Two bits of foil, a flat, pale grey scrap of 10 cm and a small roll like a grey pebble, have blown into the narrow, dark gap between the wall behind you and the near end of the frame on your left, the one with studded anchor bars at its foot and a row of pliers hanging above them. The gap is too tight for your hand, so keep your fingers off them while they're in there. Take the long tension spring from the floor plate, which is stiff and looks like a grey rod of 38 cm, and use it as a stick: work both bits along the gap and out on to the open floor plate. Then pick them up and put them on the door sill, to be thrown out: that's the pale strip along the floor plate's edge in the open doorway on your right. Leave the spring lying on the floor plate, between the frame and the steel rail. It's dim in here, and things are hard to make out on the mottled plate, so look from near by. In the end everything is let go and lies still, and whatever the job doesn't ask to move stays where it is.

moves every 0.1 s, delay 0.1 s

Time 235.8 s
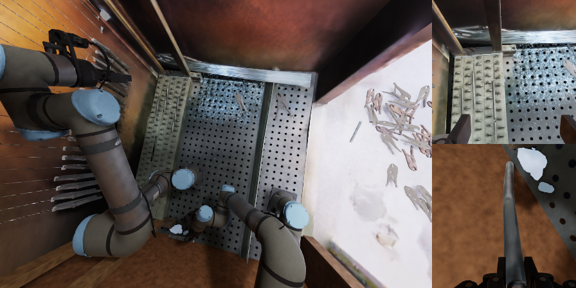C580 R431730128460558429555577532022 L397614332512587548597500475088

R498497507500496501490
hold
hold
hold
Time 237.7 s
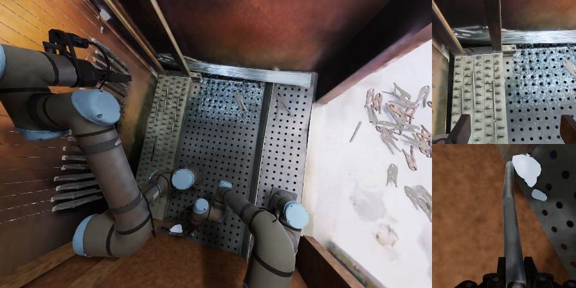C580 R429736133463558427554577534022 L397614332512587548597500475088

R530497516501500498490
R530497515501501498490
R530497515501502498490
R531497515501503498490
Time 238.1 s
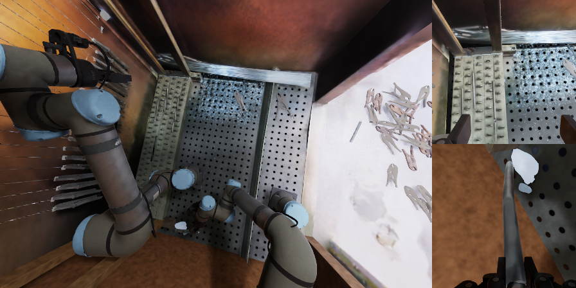C580 R439734138464559428556576535022 L397614332512587548597500475088

R531497515501503498490
R525491511501503498490
R519485508
R508479503
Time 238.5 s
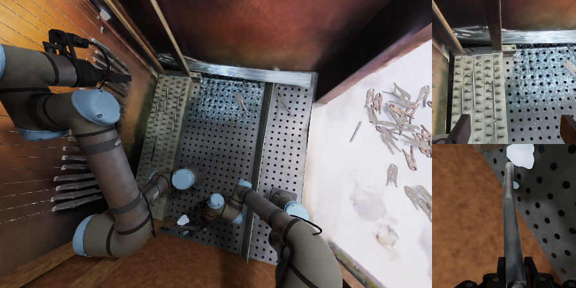C580 R450732144463561430559574533022 L397614332512587548597500475088

R502478499
R498486498
R499494498
hold
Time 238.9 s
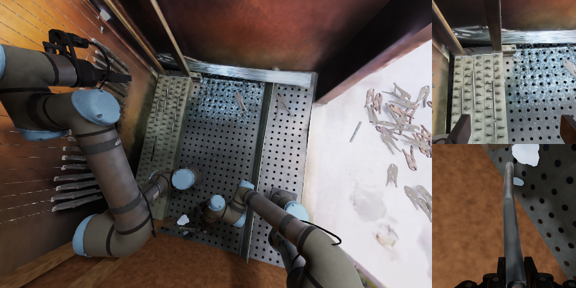C580 R450725144463561430559574533022 L397614332512587548597500475088

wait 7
R504504503504501502490
R508507506507502504490
R516514512514503507490
R519518516518503509490
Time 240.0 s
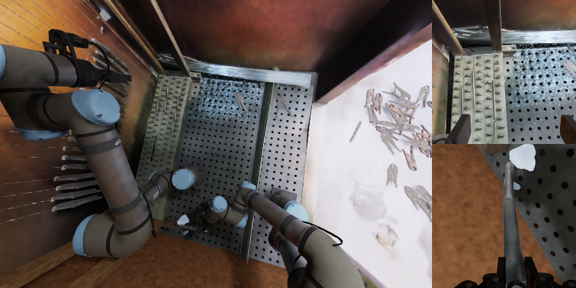C580 R452727145460564435557573537022 L397614332512587548597500475088

R523523520523504512490
R524524520525504513490
R522524518527502511490
R519524514529500508490
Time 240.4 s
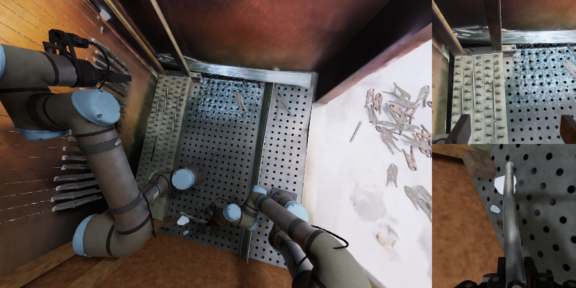C580 R460735152447573456549568554022 L397614332512587548597500475088

R513524510529497505490
R511524508529496503490
R508523506529495501490
R507523504530495500490
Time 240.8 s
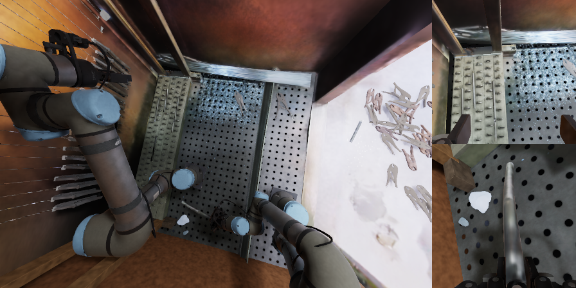C580 R464743156443580483543547577022 L397614332512587548597500475088

R506524503530494499490
R506526503529494499490
R510539501525494496490
R514551499521494493490
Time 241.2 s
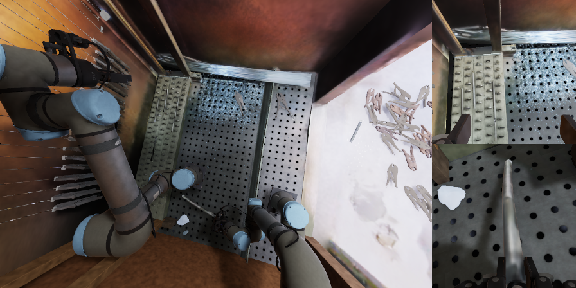C580 R467752157444582509537516592022 L397614332512587548597500475088

R517561497510496490490
R518561495502498489490
R514550496497500491490
R509538497498500494490
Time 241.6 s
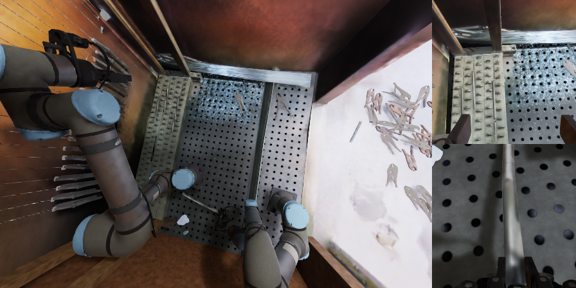C580 R472772156453586516533500594022 L397614332512587548597500475088

R504526499
R502522500
R501513500
R501506500
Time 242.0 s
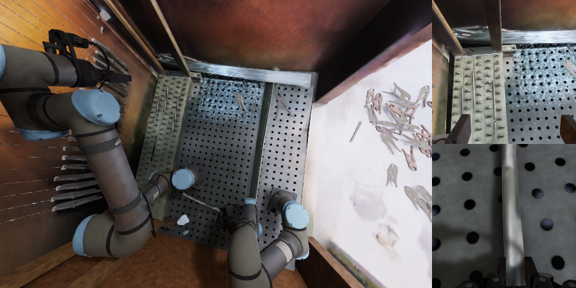C580 R474781155456588515533500594022 L397614332512587548597500475088

hold
hold
hold
R500500500500500500540
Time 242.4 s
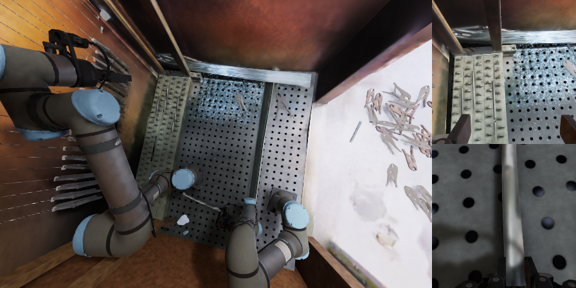C580 R474783155456588515533500594022 L397614332512587548597500475088

R500499500500500500540
R500491500500500500540
R500484500500500500540
R493469498500498498540
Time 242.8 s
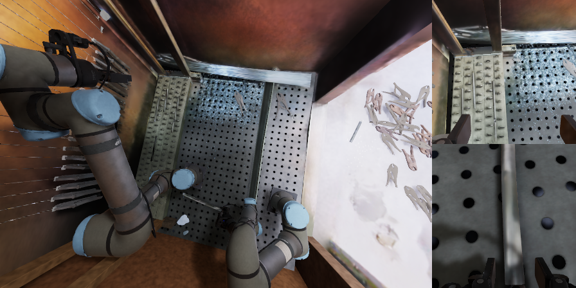C580 R474781155456588515533500594050 L397614332512587548597500475088

R486460496500495497531
R464463490501487493519
R448475486501482490507
R435489482502477487500
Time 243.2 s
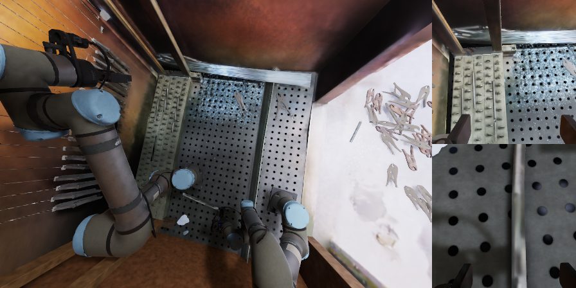C580 R467770153460591512524498597087 L397614332512587548597500475088

R435494481501477487500
R435499481501476487500
R436500480501476486500
R436500480501476486500
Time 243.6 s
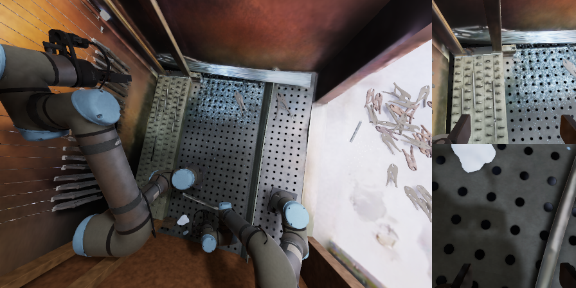C580 R446768147471596505499495600087 L397614332512587548597500475088

R436500480501476486500
R436501481501476487500
R436501481502476487500
R448513484501481489500
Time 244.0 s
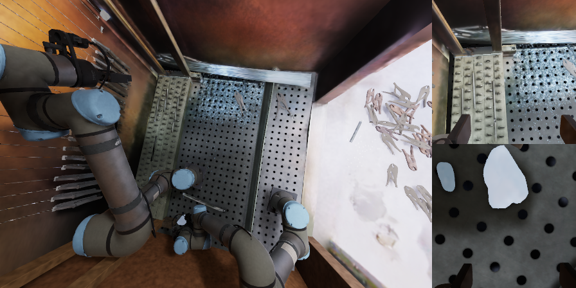C580 R420768139490599500465497594087 L397614332512587548597500475088

R458524487501485491500
R480530494500492495500
R490525497500496498500
R500515500
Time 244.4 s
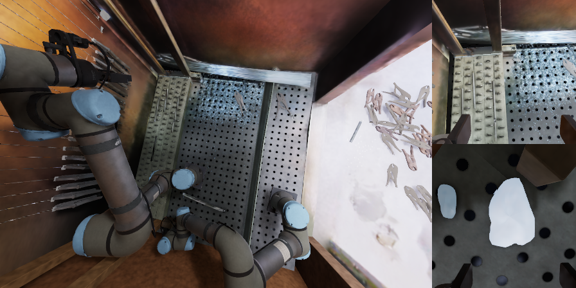C580 R406775135500600500450500586087 L397614332512587548597500475088

R500508500
hold
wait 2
R494505497
R489510494
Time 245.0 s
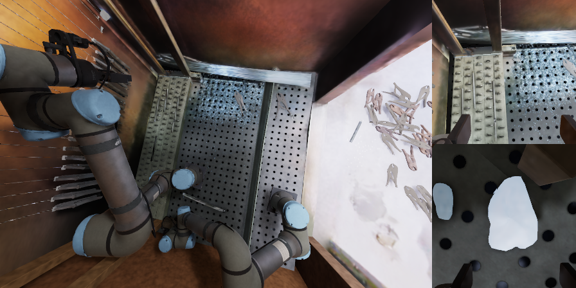C580 R406778135500600500449500586087 L397614332512587548597500475088

R480517489
R478520487500499499500
R479522488
R485521491
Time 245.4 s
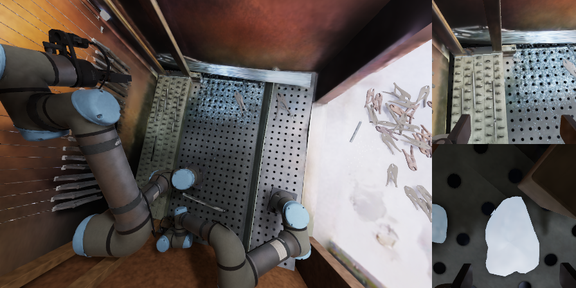C580 R400783132500600500449500586087 L397614332512587548597500475088

R493518495
R497514497
R500508499
R499503499
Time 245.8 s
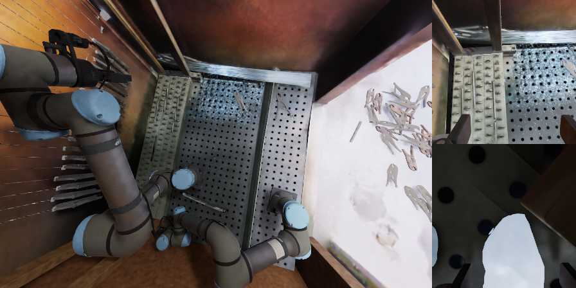C580 R397790130501600500449500586087 L397614332512587548597500475088

hold
hold
hold
hold
R500497499500500500460
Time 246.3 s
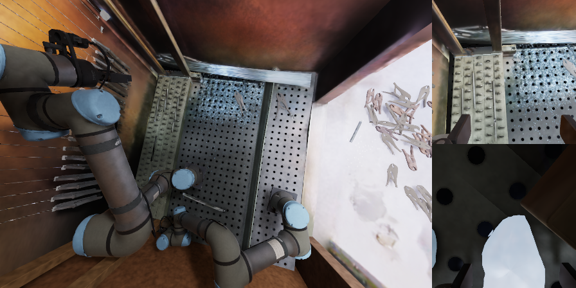C580 R397790130501600500449500586087 L397614332512587548597500475088

R500495500500500500460
R500494500500500500460
R499493500500500501460
R500495500500500501460
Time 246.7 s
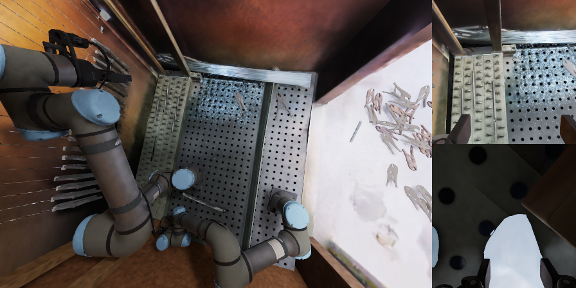C580 R397789130501600500449501586049 L397614332512587548597500475088

R501498500501500500460
R502501501501500499471
R502501500500500499486
R502502500
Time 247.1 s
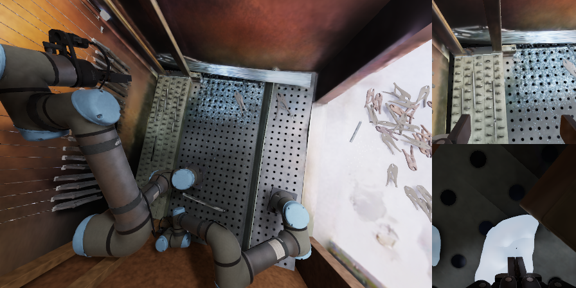C580 R396788130500600500449500586003 L397614332512587548597500475088

hold
hold
hold
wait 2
R501492501500500500540
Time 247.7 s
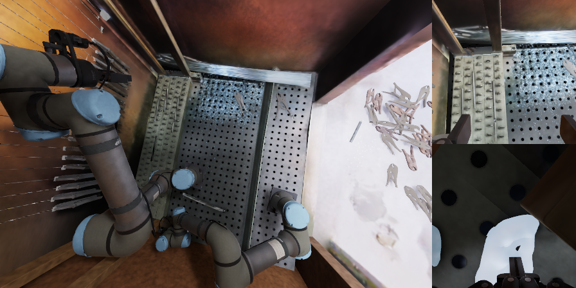C580 R396788129500600500449500586000 L397614332512587548597500475088

R501483501500500500540
R501466501500500500540
R500455501500500500540
R500448501500500500540
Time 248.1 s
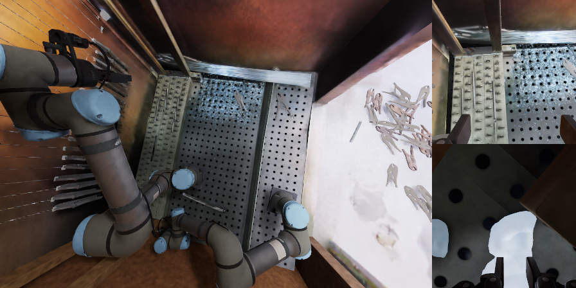C580 R397781129500600500449500586032 L397614332512587548597500475088

R499449501500500500540
R498456501500500501537
R498466501500500501525
R499481501500500501512
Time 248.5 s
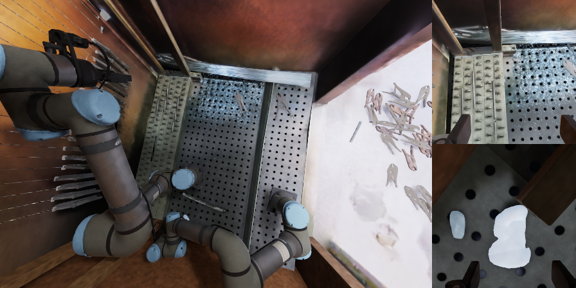C580 R397766130501600500449500586075 L397614332512587548597500475088

R499491501
R499497501
R499497501
R499497501
R499497501
R499498501
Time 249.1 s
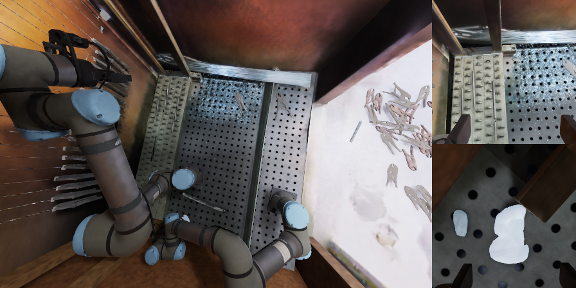C580 R397762130500600500449500586087 L397614332512587548597500475088

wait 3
R504503502500501500500
R509506504500502500500
R517516507500505500500
R522523509500507500500
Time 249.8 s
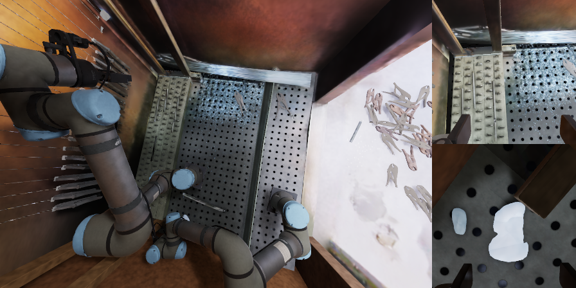C580 R398763131500600500450500587087 L397614332512587548597500475088

R520532508500507499500
R515534506500505499500
R507530503
R506526502
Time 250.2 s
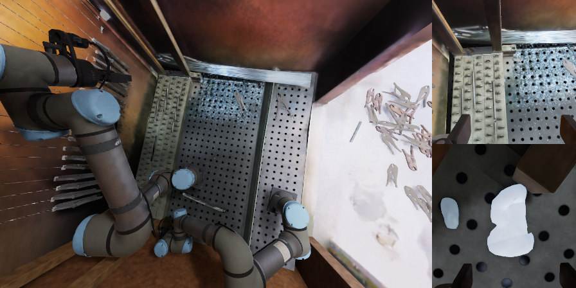C580 R404773133500600500456500590087 L397614332512587548597500475088

R502514500
R503509500
R502504500
R502503500
